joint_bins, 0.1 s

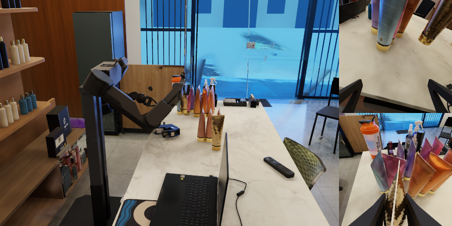R joints -55 4 49 -84 -59 23 52, 461 170 209, 14 91 -39, 99 -15 -1, 30. L joints -31 -1 10 142 22 9 -43, 264 249 78, 93 3 -37, 15 -94 30, 100. Camera 577 -1761 759, -10 93 -34, 99 11 0

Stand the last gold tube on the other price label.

128 128 128 128 128 128 128 0 128 128 128 128 128 128 128 254
